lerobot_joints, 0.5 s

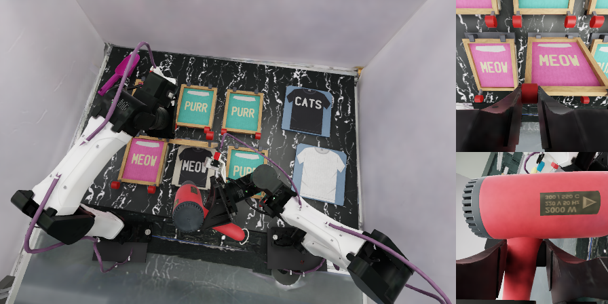R joints 50 71 29 44 -65 66, 50 14 236, -42 91 -1, 41 18 -89, 54. L joints -32 96 102 -76 -11 -25, 294 141 224, 40 -1 -92, -7 -100 -1, 20. Camera 38 -43 856, 30 0 -95, 4 -100 1
{"right_j1.pos": 49.9, "right_j2.pos": 70.9, "right_j3.pos": 28.7, "right_j4.pos": 44.1, "right_j5.pos": -64.7, "right_j6.pos": 66.0, "right_grip.pos": 62, "left_j1.pos": -31.6, "left_j2.pos": 95.5, "left_j3.pos": 102.0, "left_j4.pos": -75.6, "left_j5.pos": -11.3, "left_j6.pos": -25.3, "left_grip.pos": 23}

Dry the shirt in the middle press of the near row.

{"right_j1.pos": 50.2, "right_j2.pos": 78.2, "right_j3.pos": 29.8, "right_j4.pos": 50.6, "right_j5.pos": -63.1, "right_j6.pos": 61.1, "right_grip.pos": 40, "left_j1.pos": -30.5, "left_j2.pos": 98.5, "left_j3.pos": 105.9, "left_j4.pos": -75.9, "left_j5.pos": -11.2, "left_j6.pos": -24.1, "left_grip.pos": 20}
